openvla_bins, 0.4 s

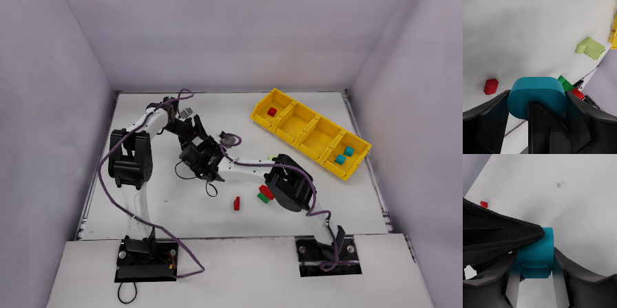R -102 -27 997, 8 -56 82, 70 62 36, 31. L -111 -36 1006, 66 31 68, 71 -54 -45, 63. Camera 931, 1 -51 -86

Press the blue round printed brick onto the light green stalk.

128 128 128 128 128 128 0 127 130 128 128 128 128 221
